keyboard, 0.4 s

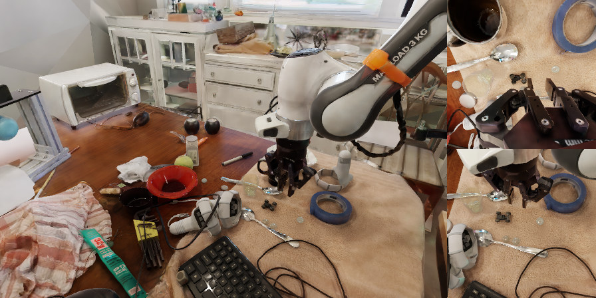R 163 447 533, 2 100 1, 70 -1 -71, 29. Camera 538, 0 52 85, 100 0 0

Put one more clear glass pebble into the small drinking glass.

> d22 f27 s19 q2
